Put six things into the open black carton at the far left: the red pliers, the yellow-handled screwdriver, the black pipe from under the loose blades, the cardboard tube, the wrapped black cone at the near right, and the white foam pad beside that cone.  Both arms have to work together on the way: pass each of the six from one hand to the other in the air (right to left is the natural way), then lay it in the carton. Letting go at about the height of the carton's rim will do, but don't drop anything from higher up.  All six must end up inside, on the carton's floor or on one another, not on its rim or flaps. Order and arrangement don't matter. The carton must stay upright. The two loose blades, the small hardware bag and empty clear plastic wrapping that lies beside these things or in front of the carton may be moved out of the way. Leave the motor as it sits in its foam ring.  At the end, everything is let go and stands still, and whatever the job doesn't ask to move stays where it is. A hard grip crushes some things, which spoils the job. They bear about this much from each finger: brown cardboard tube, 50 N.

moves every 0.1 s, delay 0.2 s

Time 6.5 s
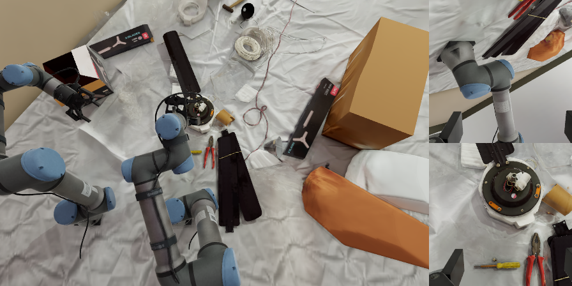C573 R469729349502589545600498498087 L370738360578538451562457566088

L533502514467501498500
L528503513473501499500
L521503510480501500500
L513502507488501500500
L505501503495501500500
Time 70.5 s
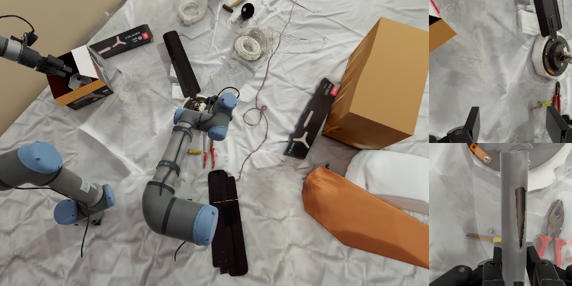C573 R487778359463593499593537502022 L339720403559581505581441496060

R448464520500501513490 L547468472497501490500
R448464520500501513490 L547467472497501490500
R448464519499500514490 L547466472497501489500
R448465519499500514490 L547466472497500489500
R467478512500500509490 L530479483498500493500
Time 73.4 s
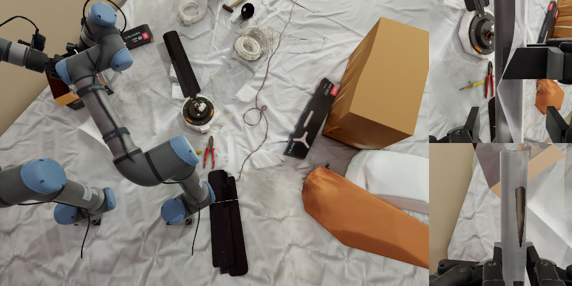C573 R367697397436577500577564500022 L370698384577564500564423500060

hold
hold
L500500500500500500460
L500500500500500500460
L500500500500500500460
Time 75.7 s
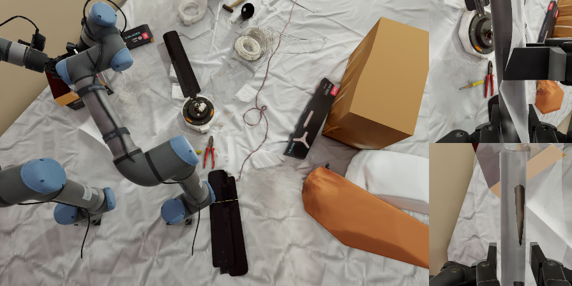C573 R367697397436577500577564500037 L370698384577564499564423500023

R511487500
R518478501
R521475501
R523473501
R523473501
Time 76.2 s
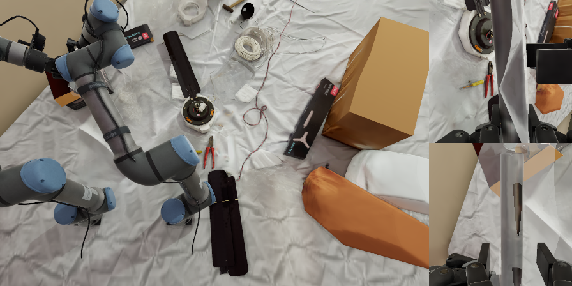C573 R372692397436577500577564500044 L370698384577564499564423500023

R515483501
R507493501
hold
hold
hold
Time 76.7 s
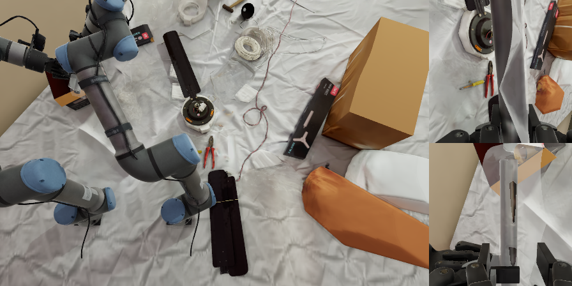C573 R378684397436577499577564499044 L370698384577564499564423500023

L490509509501500503490
L462532532501501509490
L421565562500501517490
L382595584499502524490
L414569558499501517490
L401578558499501519490
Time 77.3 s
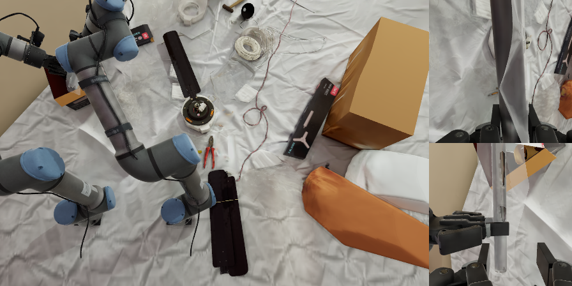C573 R379684397436577500577564499044 L352712399567575499575433498023

L382592560498500522490
L397581551498500519490
L408573538498499517490
L415566530498499516490
L415567529498499515490
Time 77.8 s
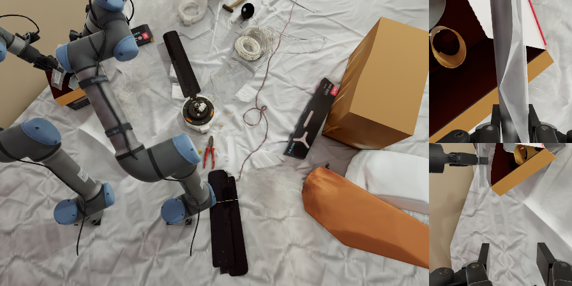C573 R379684397436577500577564500044 L305749425540592497592460498023

L462531511499500506490
L490508503
hold
hold
hold
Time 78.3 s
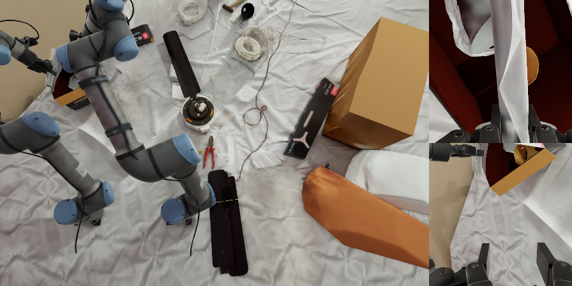C573 R379684397436577500577564500044 L283767434526596496596474499023

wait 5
R501502500
R505508501499503499500
R510517502496506497500
R517528504494510495500
R522538504492512494500
R529547502491516492500
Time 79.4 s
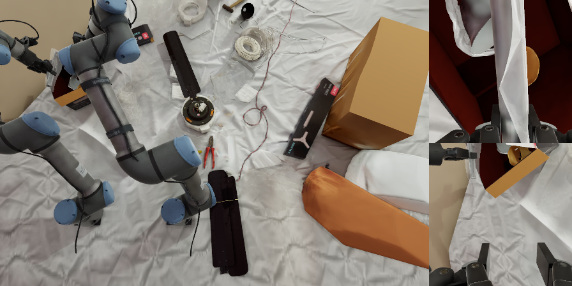C573 R381688398437578501578562494044 L282767434527596496596473499023

R534554500490518491500
R540561497490521491500
R545568493489522490500
R550574487488524490500
R554578481488525489500
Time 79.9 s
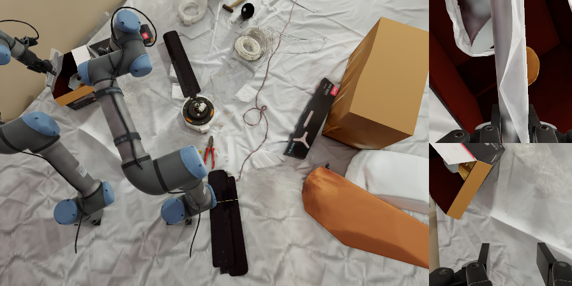C573 R396712398449586504579549464044 L282767434527596496596473499023

R557581474489527489500
R559583468490527488500
R560584462490527488500
R561583457491527488500
R561580452492527489500
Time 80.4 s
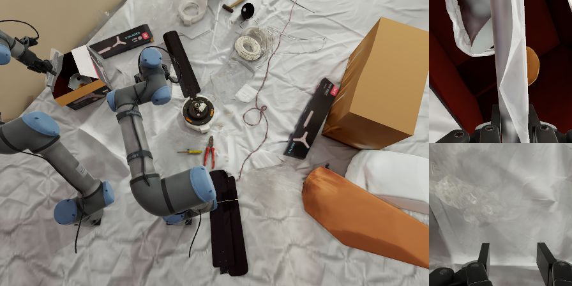C573 R421749387467594505563526427044 L282767434527596496596473499023

R559576448493526489500
R556571446494525490500
R551566445495523490500
R547559447496521491500
R541552450497518492500
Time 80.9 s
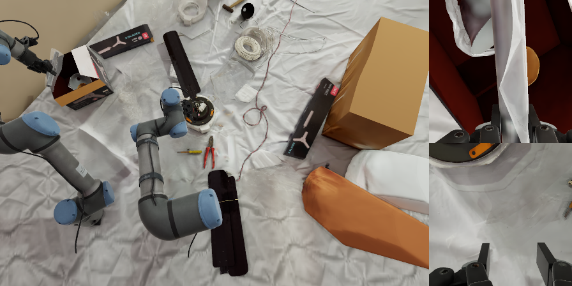C573 R448785363486599503530507405044 L282767434527596496596473499023

R535543456497516493500
R528534463498513494500
R521524473498509496500
R512515483500505497500
R505506493
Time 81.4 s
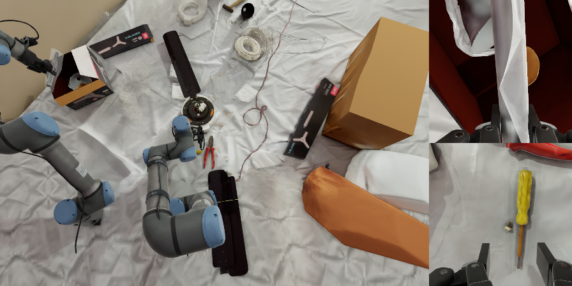C573 R465806342498600500504500400044 L282767434527596496596473499023

R501502498
hold
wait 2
R500506500 L501503500
R501512500 L502505500
R501516500 L503507501
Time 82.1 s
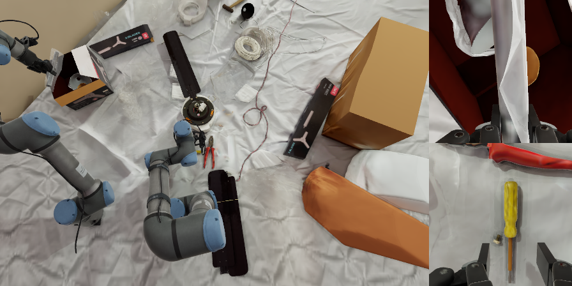C573 R467809339500600500501500400044 L282767434527596496596473499023

R501517499 L503505501
R501517499 L503505502
R501517499 L503505501
R502516500 L504504502
R501515500 L503505501
